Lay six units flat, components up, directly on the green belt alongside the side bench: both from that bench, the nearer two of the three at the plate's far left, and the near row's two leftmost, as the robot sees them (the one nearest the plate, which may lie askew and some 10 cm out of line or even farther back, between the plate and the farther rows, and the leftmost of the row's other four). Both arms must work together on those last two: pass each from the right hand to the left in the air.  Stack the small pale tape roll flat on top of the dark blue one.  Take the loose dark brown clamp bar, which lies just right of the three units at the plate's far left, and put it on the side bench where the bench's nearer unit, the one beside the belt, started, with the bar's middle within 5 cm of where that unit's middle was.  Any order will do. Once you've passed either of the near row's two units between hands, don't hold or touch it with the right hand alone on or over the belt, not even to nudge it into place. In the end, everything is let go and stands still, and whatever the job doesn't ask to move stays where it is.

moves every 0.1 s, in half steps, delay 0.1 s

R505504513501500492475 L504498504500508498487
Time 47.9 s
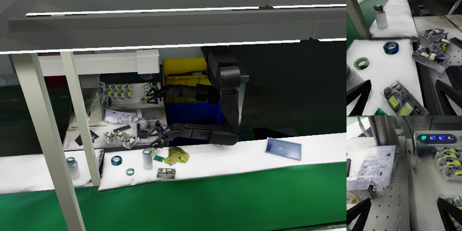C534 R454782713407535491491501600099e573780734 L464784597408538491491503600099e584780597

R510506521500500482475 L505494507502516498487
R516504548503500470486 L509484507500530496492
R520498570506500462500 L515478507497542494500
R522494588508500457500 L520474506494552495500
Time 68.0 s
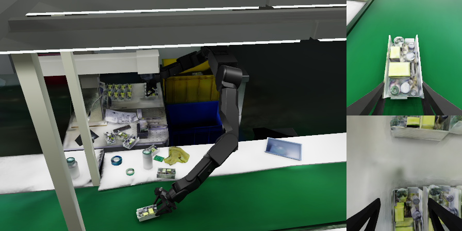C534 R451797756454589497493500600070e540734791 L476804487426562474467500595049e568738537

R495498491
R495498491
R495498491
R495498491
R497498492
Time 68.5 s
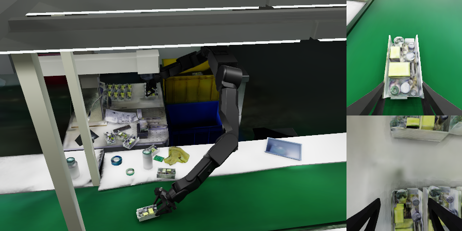C534 R451797756453588497493500600070e539734791 L476804487426562474467500595049e568738537

R498498496
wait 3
R500500496
R498502496
R501508494
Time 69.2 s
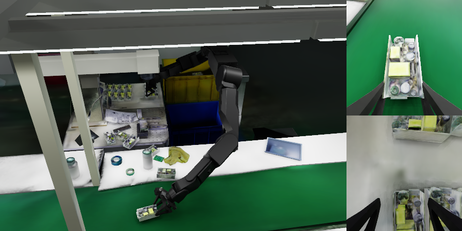C534 R450797755453588497492499600070e539734790 L476804487426562474467500595049e568738537

R502512498
R504512502
R510514505
R516516505
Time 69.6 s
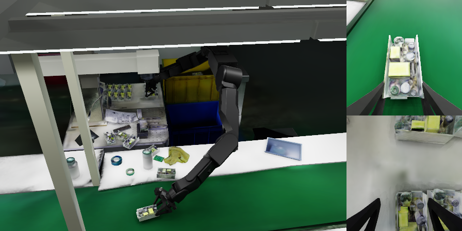C534 R450798754452588496492500600070e539735790 L476804487426562474467500595049e568738537

R518516504
R522518504
R524514504
R528518505
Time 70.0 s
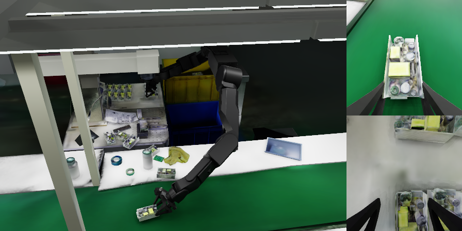C534 R450798754451587496492500600071e539735790 L476804487426562474467500595049e568738537

R534518505
R538522502501500494500
R536522503501500492500
R538524506501500492500
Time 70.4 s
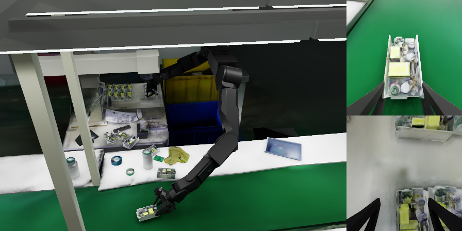C534 R452798754450587497492499600071e541735791 L476804487426562474467500595049e568738537

R540524506501500492500
R537524507501500492500
R500500500500500500500
R500500500
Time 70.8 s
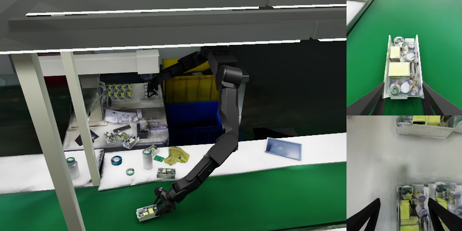C534 R453798754450586496492499600071e542734791 L476804487426562474467500595049e568738537

hold
R504502502
R503500508
R503498510
R503498514
R503502512500502496500
R505506513
R503508514
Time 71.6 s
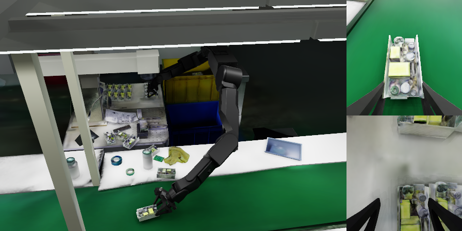C534 R453798754450587496491499600071e542734791 L476804487426562474467500595049e568738537

R505512514500502496500
R507516515501502494500
R500500500500500500500
hold
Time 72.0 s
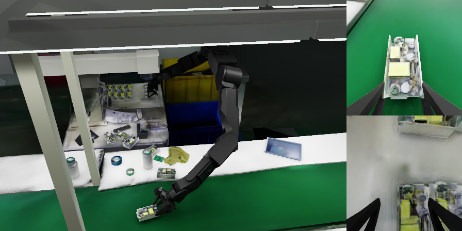C534 R453798754451587496490499600071e542734791 L476804487426562474467500595049e568738537

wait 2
R500494502500502498500
R498486504500502496500
R493488507500502496500
R489492509500500496500
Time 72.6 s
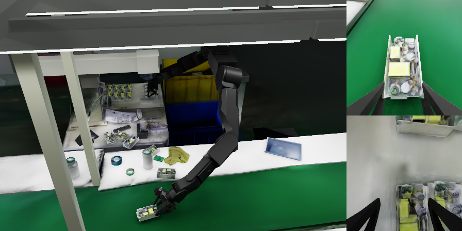C534 R453798754452588497491499600071e541734791 L476804487426562474467500595049e568738537

R495502508
R499510510
R503510508
R503508506
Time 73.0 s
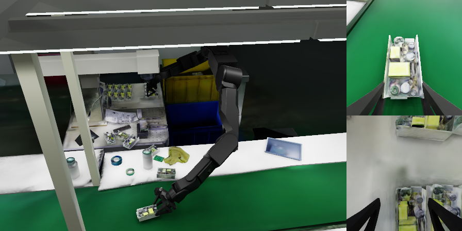C534 R452797754453588497491499600071e540734791 L476804487426562474467500595049e568738537

R504506504
R504506504
R504506504
R504506504
R504506504
R502504502
hold
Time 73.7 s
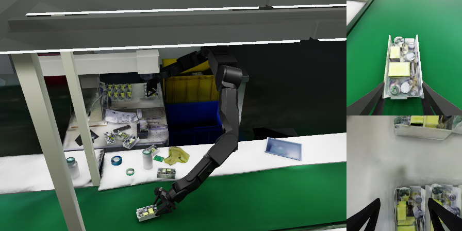C534 R452797755453588497491499600071e540734791 L476804487426562474467500595049e568738537

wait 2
R500504500
R500508500
R500512500
R502512498
R502512500
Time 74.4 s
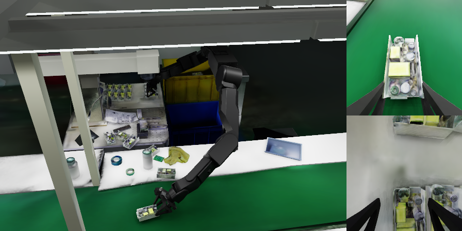C534 R452799755454589497491499600071e540734791 L476804487426562474467500595049e568738537

R504512500
R510512501
R516512501
R516510501
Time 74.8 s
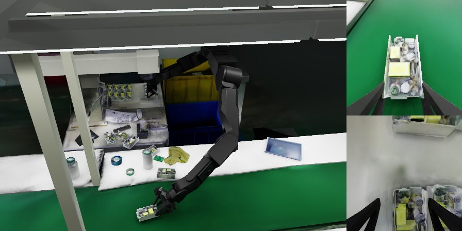C534 R452800755454588497491499600071e540735790 L476804487426562474467500595049e568738537

R514504499
R516502501
R516502499
R516498499
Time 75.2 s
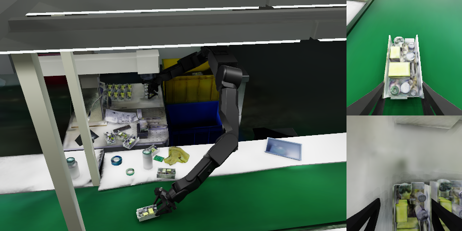C534 R455803755454589497491499600071e541735791 L476804487426562474467500595049e568738537

R514494501
R510492501
R506492501
R502492500
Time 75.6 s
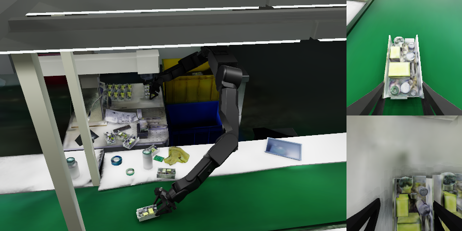C534 R457804755455589497491499600071e542735791 L476804487426562474467500595049e568738537

R502490500
R502490500
R500490500
R500492502
R498494502
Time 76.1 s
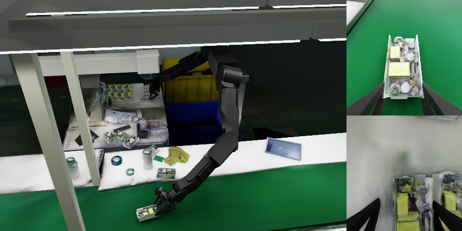C534 R457803755455589496491499600071e543735791 L476804487426562474467500595049e568738537

R498496502
hold
hold
R501498510500500502478
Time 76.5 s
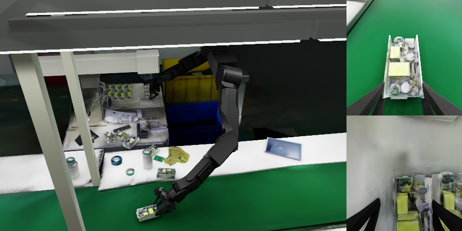C534 R457803755454589496491499600071e543734792 L476804487426562474467500595049e568738537

R504498520500500502478
R506502517500500498460 L500500500500500500526
R505504509500500498460 L500498500500500500526
R502504504500500498460 L502500500500500500524
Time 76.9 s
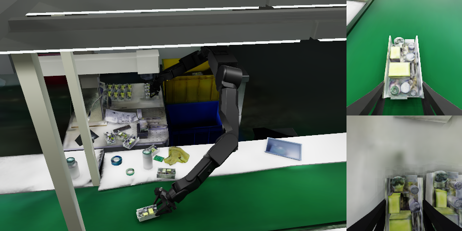C534 R458802757453588496491499600049e544733793 L476804487426562474467500595049e568738537

R502504504500500500460 L502500502500500500506
R502504504
R502504504
R502504504
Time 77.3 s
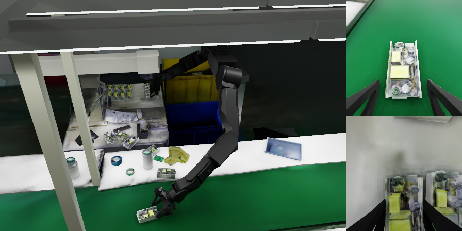C534 R458802757453588496490500600049e544733793 L476804487426562474467500594073e568738537

R502492502 L500488502
R502480502 L502478500
R500470502 L501450510500504502500
R494460497 L505424511498506502500
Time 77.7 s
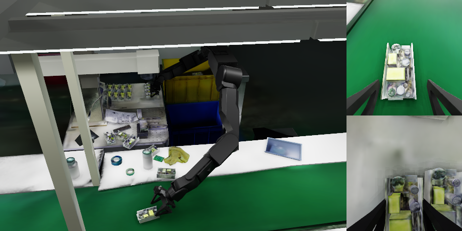C534 R459802757455589496491500600049e544732793 L475803489426562475468499595073e569738537

R491444493 L502404548496524504500
R491434493 L496402588497540508500
R490408483499496506490 L499422624497552508513
R489390471499492506490 L501438637497556508513
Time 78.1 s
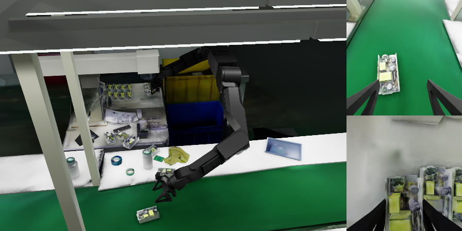C534 R460796758457590497491500600049e545729795 L476788497422561485480499598073e580732534

R488402435499478510490 L505446643499558506508
R495426407499468510490 L503448641499558508500
R510464370497456506490 L503448637499558508500e511480493
R516486345496448504490e465550467 L505454639501556506500e500490496
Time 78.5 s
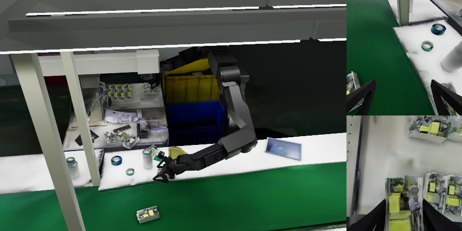C534 R460780749457590492478498598049e543725796 L477776528420556521525499597085e586725531

R520496327494446503490e454566454 L507460637501556506500
R520492327494448503490 L505462641501558508500
R519486335495446506490 L501466641501558508500
R515484337495446506490 L499466644505558509500
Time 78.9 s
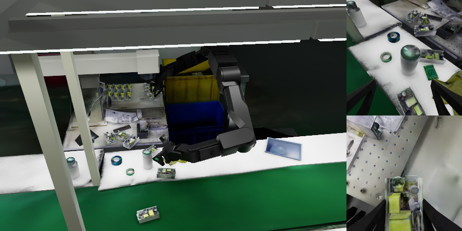C534 R465781719463590476446500584049e535734789 L479769555433552552561499579085e583725531

R519488337498448504490 L499482644505558507500
R519488337496448504490 L500498649507558507500
R519490339496448504490 L500514649510558505500
R514496347498450504490 L499522644510556505500
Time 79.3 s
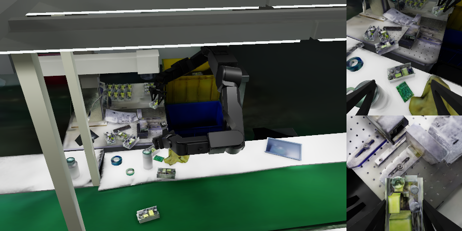C534 R471780689474589463419501559049e521742775 L481766583459548578588500547085e571731534

R512498346500450504490 L495526624508548503500
R514498349500450502490 L493528602508540499500
R514496349500450502490 L492522568504526498500
R512498348500452502490 L488516547504516498500
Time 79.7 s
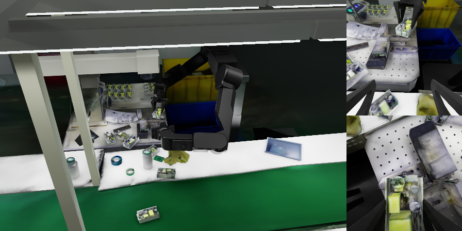C534 R475780664487589456405501530049e508746759 L483771606486544589599501516085e556741541

R511498362500456502490 L494512520502508498500e474488502
R509498378502462502490e434466389 L490504501e485476489
R502500416502474502490e449464419 L499504492
R497498442504482504490 L497500488
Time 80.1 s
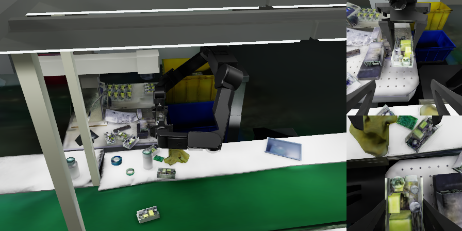C534 R480780635502588453400501497049e495744736 L482773614493541591600500507085e550742544

R497500472502492502490 L495498493
R497498486 L495498493e497486492
R497494492 L496498496e497486492
R499494492 L499502492
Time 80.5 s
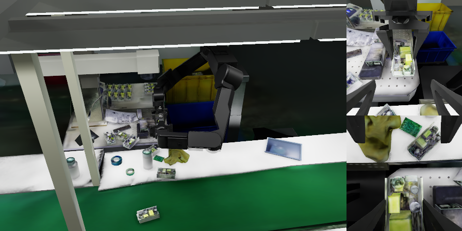C534 R479781631504589454400500492049e492742730 L482772613492541591600500508085e550741543

R499494492 L500502498
R499494492
R497494492
R499494494
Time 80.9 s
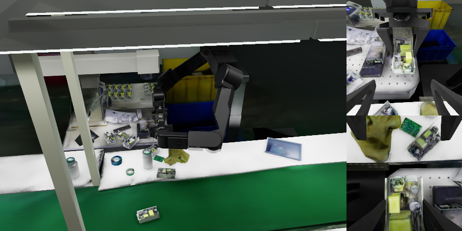C534 R479780631504589454400500492049e492741730 L482772612492542590600500508085e549740543

hold
hold
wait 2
L497508512
L498518522
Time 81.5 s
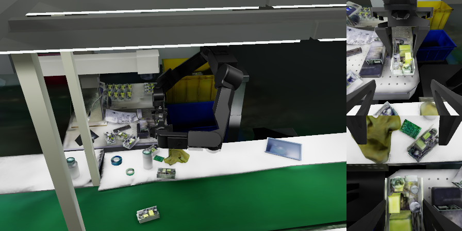C534 R479780630504589454400499491049e491741729 L481773612492542590600500508085e549740543

L499522532500498500500
L500524542e491512511
L508526545e489508511
L512526545
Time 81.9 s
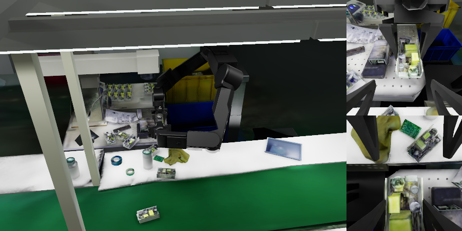C534 R479780630503589454400499491049e491741729 L479777616489543589599501512085e548741544

L504514547
L504512547
L507508533
L506504519
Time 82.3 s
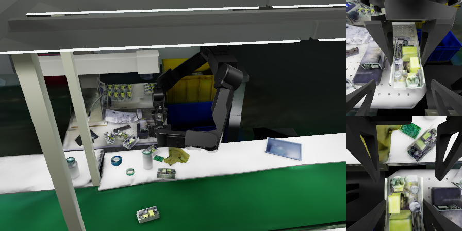C534 R479780630503589454400499491049e491741729 L479779622490543590599501511085e546743547

L507502511
L507502509
L507500509
L507500509
L507500509
L505502507
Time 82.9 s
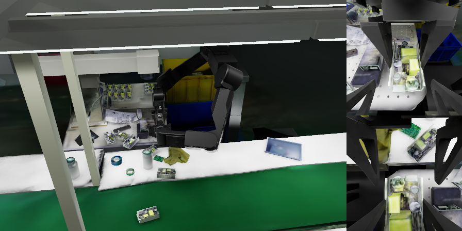C534 R479780630503589454400499491049e491741729 L479779623490543590599501510085e546744547

L506504505
L502502502
L502500500
hold
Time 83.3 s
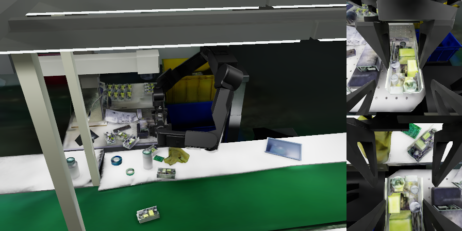C534 R479780630503589454400499491049e491741729 L480780624491543590600501510085e546744547

hold
L500500500500500500460
L500500500500500500460
L500500500500500500460
